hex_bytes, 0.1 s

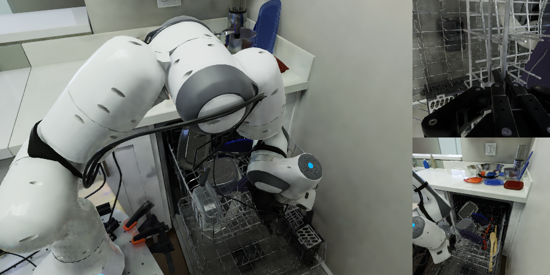R 199 786 568, -14 93 35, -33 -37 87, 5. Camera 547, -1 64 77, 100 1 0

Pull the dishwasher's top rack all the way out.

7FF7797D08027FD7F5FEA
